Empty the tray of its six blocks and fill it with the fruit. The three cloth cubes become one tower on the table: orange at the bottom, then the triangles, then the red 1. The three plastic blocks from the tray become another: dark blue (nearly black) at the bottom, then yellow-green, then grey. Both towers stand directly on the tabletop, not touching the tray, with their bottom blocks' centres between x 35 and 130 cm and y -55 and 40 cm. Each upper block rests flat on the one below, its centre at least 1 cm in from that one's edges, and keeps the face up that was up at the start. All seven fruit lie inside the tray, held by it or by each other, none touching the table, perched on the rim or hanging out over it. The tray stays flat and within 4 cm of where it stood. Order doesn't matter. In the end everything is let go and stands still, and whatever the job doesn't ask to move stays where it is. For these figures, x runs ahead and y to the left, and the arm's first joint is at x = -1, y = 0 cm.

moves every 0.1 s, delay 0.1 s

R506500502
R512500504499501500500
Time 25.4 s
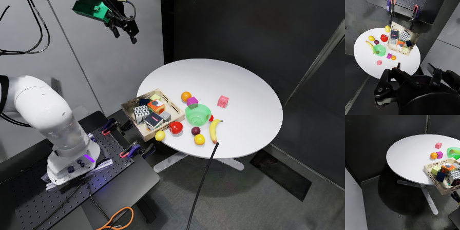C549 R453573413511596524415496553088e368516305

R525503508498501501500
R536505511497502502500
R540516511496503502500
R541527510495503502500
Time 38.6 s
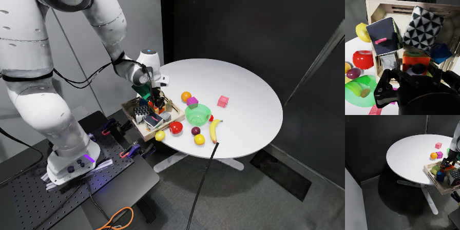C549 R474676420501600501437500578088e427518371

R498502502
R498500502
R498499502500498501460
R498499502500498501460
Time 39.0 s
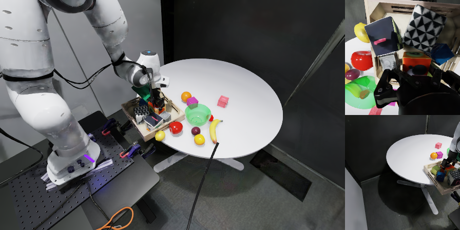C549 R474676420501600501437500578086e427518372

R498499502500498501460
R498499502500498501460
R498500501500498501460
R498500501499498501460
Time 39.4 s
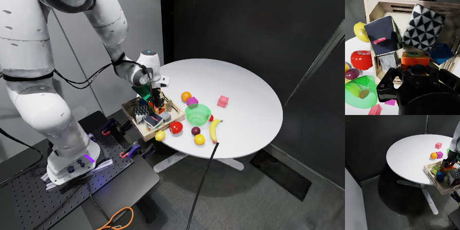C549 R474676421501600501437500577069e427518372

R499500500499499501460
hold
hold
hold
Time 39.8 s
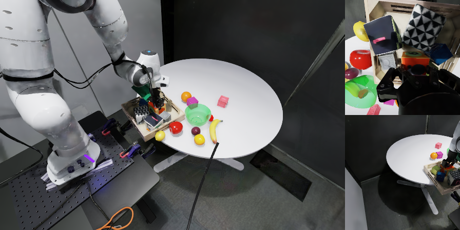C549 R474676421501600501436500577069e427518372

hold
R498495495499500501490
R497490491498500502490
R499478488
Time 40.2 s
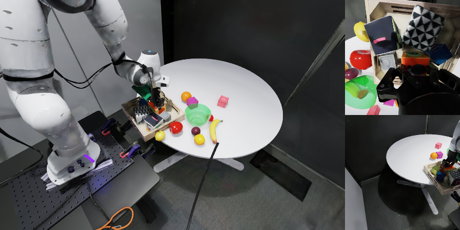C549 R474676421499600500435500576069e427518371

R501466486
R504448486499499501490
R505435486500497500490
R507438501501496499490
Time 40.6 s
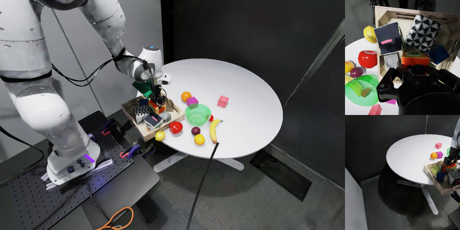C549 R475667418497600497435500576069e423514366

R508447516502496498490
R508461525501496498490
R509477535501496499490
R510489541500496499490
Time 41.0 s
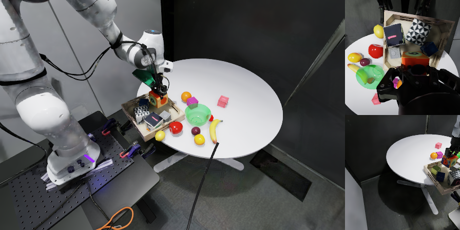C549 R478653424498600499432499573069e418511361

R512496546500495499490
R511501537500497499490
R512504538499497499490
R514504540499497499490
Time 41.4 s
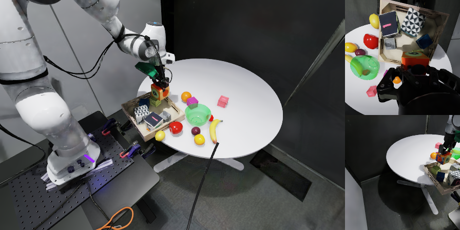C549 R480651435498600500428499570069e420513365

R516503546499497499490
R514502538
R514503539499497498490
R515504541499497498490
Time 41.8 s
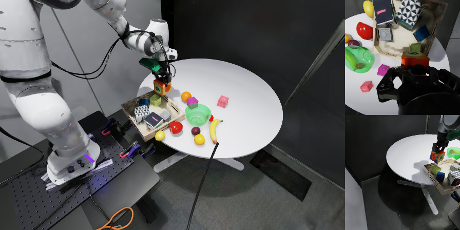C549 R484651446498600501426498567069e424517371

R517504546499497498490
R515504537499497498490
R516507538499497497490
R517509540499497497490
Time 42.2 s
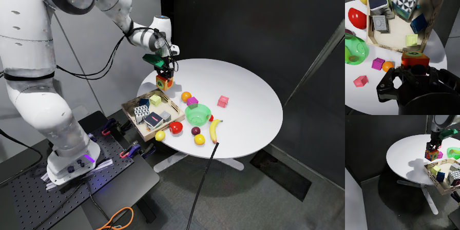C549 R486651458498600502424497565069e428522377

R518510545499496497490
R516509536498497497490
R516516536498496497490
R517522537498496497490
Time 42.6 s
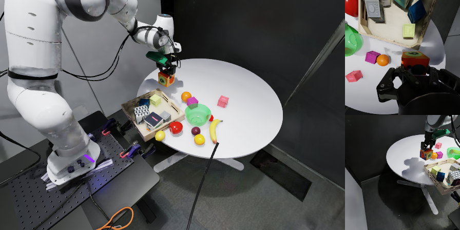C549 R489653469497600503422496563069e431528383

R518526540498495496490
R517533535497495496490
R515536528497495496490
R513535520497496496490
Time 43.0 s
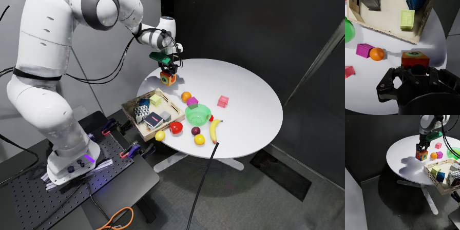C549 R492661478497600502420496560069e435536389

R512531515498496496490
R511523511498497496490
R509518509499497496490
R508514507499498495490
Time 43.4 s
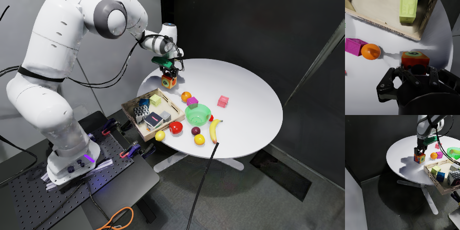C549 R493668481496600501419496558069e438543393

R507513505499498495490
R507513505499498495490
R507513505499498495490
R507513505499498495490
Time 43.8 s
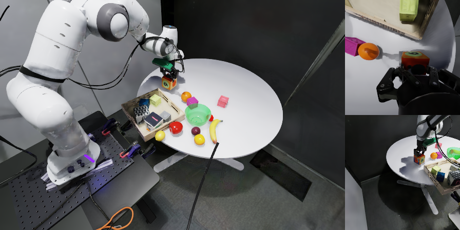C549 R493671481496600501419496558069e438545394

R507512505500498495490
R507510505500498494490
R507507505500498494490
R507505504500498494490
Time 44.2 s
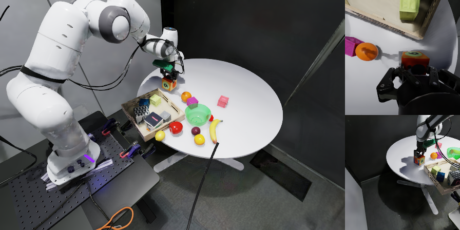C549 R493673481495600501418496558069e439547395

R506504504500498494490
R506503505500499495490
R506503504500499495490
R505503503500499495490
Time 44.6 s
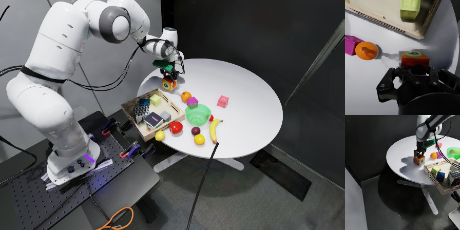C549 R493674482497600501418497556069e439547395

R504503502499500496490
R503502500
R502501499
R502499500
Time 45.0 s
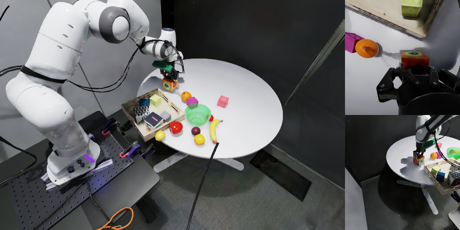C549 R494675482500600500417500556069e438547396

R502499499
hold
hold
hold
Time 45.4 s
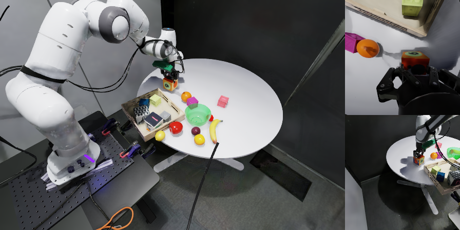C549 R495674482501600500418501557069e438548396

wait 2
R499503501501500500490
R500506503
R500508503
R500509503
R500506503501500500519
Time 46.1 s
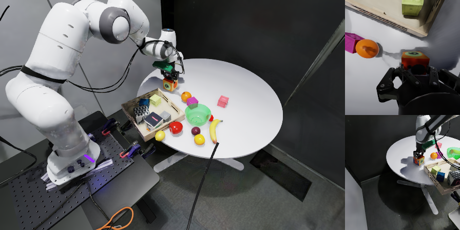C549 R495676482501600500418501557069e438548397

R500503503501500500519
R500501503501500500519
R500500503501500500513
R500500503501500500505
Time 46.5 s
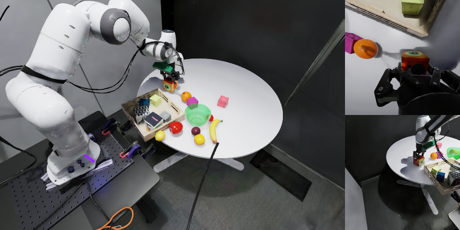C549 R495677482501600501418501557088e438549397

R500501502
hold
hold
hold
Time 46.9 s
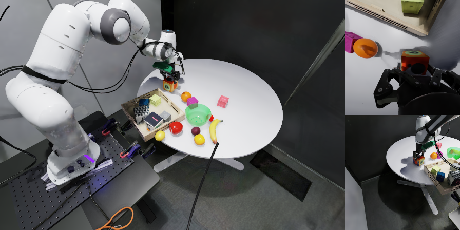C549 R495677483501600501418500557088e438549397

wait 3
R496494496499500502500
R494489492497500503500
R493476490497502503500
R492464487497503503500
R484454474497507502500
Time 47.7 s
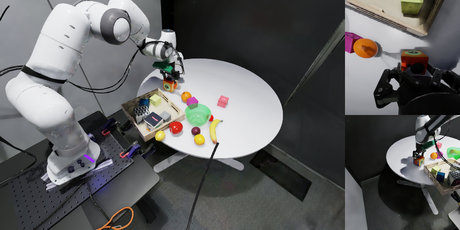C549 R495675483501600500418500557088e438547396

R475450459498510502500
R467458447498512503500
R463467439498512503500
R464475437499512502500
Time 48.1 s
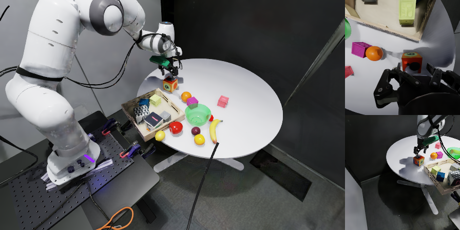C549 R490664476500600499424501564088e434537391

R465483437500511501500
R465487438500511501500
R464489439501511501500
R464490440501512501500
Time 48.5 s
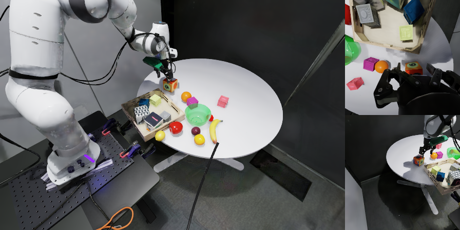C549 R483661462500600498430501572088e429527383

R464490441501512501500
R464490441501512501500
R465489442502512500500
R465489443502512500500
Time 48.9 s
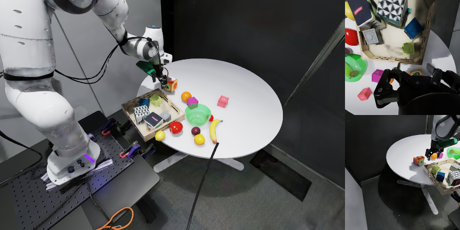C549 R475661448500600499438501579088e424519376

R465489443502511500500
R464490443502511500500
R464490444502512500500
R464491444502512501500
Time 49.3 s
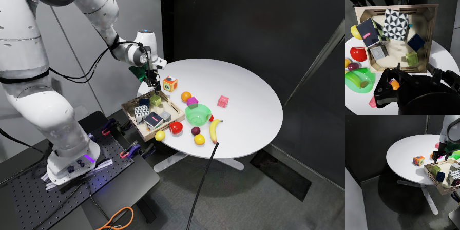C549 R468661435501600499446501584088e418514369

R465492445502512501500
R465493445502511501500
R466493446501511500500
R472493458501509500500
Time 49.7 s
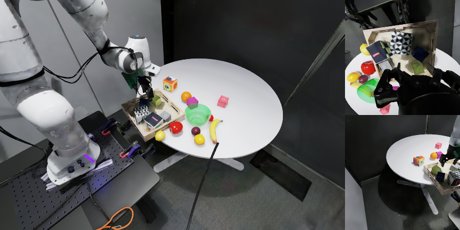C549 R460662422500600499455501589088e414510362

R475496462502508500500
R478499465502508500500
R479502466501507500500
R480503469501507500500
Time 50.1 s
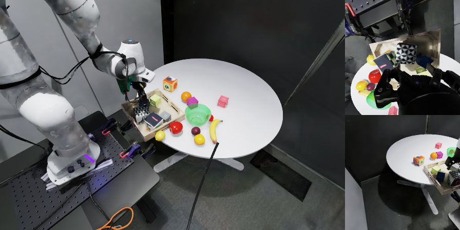C549 R455663413500600499462501592088e411508357

R483501474501506500500
R488502481501504500500
R492503486501503500500
R495504490
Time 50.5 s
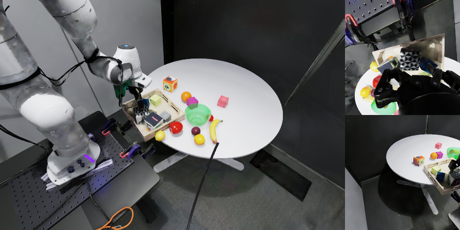C549 R452665409500600500465501594088e410508356

R496506491
R496508492
R496510492
R496509492500503500500
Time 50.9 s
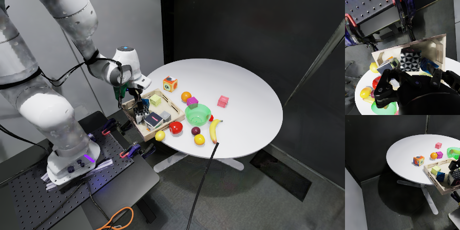C549 R452666409501600500465500594088e411508357

R496506492
R496503493
R497501493
R497500494
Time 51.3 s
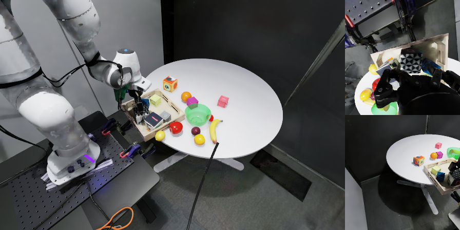C549 R452669408501600500467500594088e412509359

R497499494
R497499496
R497498497
R498497499
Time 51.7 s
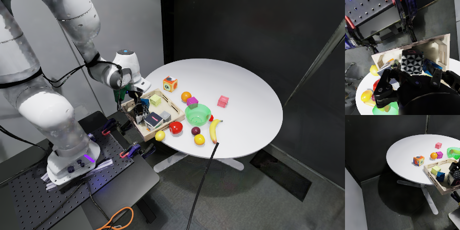C549 R451669407501600500467501595088e412509359

R499497500
R500497500
R500497500
hold
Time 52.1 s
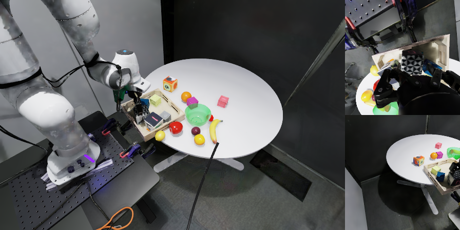C549 R451669407501600500467500595088e412508359

hold
hold
hold
hold
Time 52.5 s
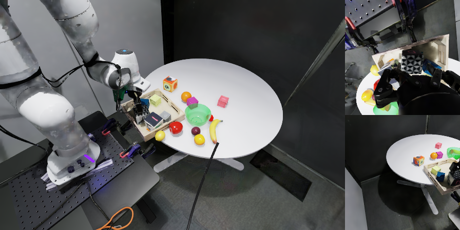C549 R451668407501600500468500595088e412508358

hold
R501505501
R502509502501499500500
R502513502
R502518502
R501521502
R501523502
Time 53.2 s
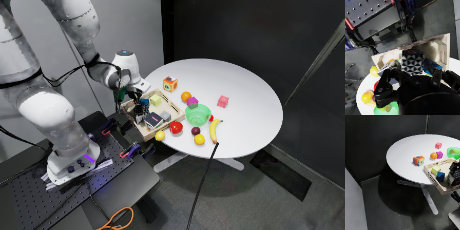C549 R451670407501600501469499595088e413509360

R501523503
R502523504
R502522504
R503521504
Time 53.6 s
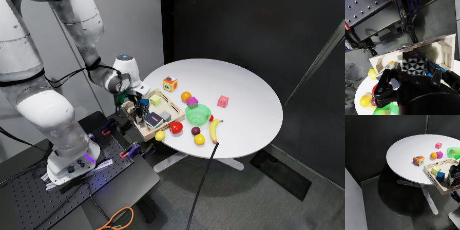C549 R450675406501600501469499595088e416511365

R503517504500498501500
R503513504
R504509505
R505507505
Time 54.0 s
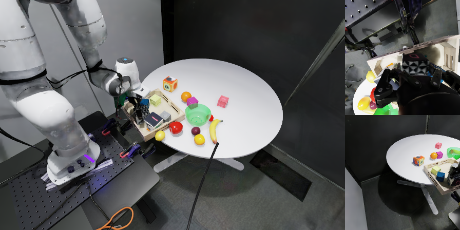C549 R449677406501600500469500595088e417513367

R505506504500498500460
R505507504500498500460
R505506503500498500460
R504506502500499500460
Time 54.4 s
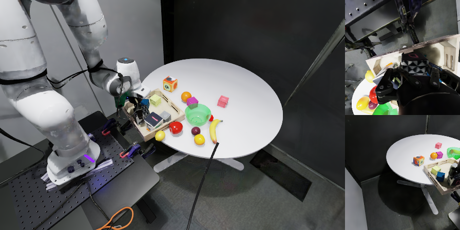C549 R450678407501600501468500595072e418513368

R502505501500499500460
R500504500500500500460
R499503500500500501460
R499503499
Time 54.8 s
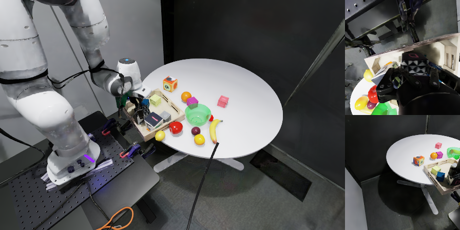C549 R451678407501600501467499594072e419514368

R499503499
R499503499
R499503499
R496498497498500501490
